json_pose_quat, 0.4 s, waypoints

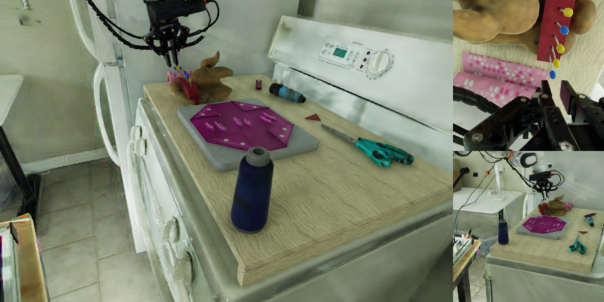R 563 359 159, 20 14 -97, -98 6 -20, 19. Camera 217 -372 348, 52 67 -53, 81 -59 5
{"arm": {"position": [0.563, 0.359, 0.159], "rotation": [0.121, -0.687, 0.716, -0.022], "gripper": 0.019}}

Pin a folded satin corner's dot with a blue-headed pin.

{"arm": {"position": [0.565, 0.353, 0.147], "rotation": [0.121, -0.687, 0.716, -0.021]}}
